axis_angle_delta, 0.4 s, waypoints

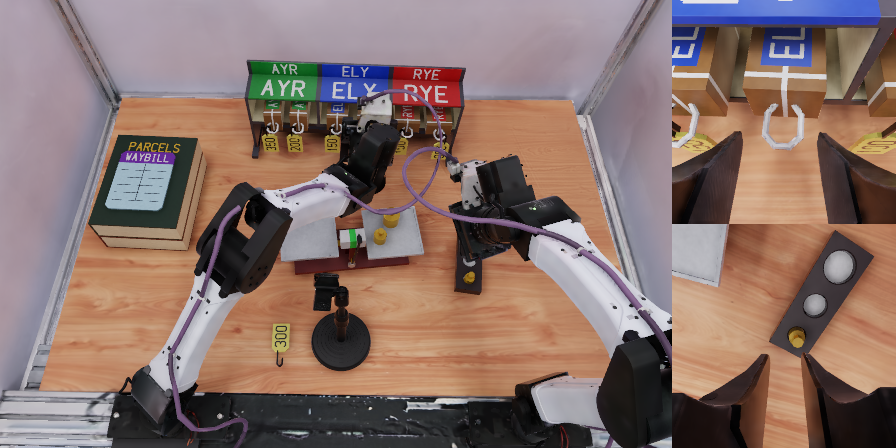R 280 -214 130, 45 18 -87, 37 -93 0, 25. L 549 -30 98, 95 1 -30, 0 -100 -4, 54. Camera -164 16 965, 50 1 -86, 2 -100 0

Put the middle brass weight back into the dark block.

right position: 0.0 -0.1 0.0; rotation: 0.18 0.54 -0.82 0.1; gripper: 2.6
left position: -7.4 5.4 5.9; rotation: 0.63 -0.03 -0.77 23.3; gripper: 5.3
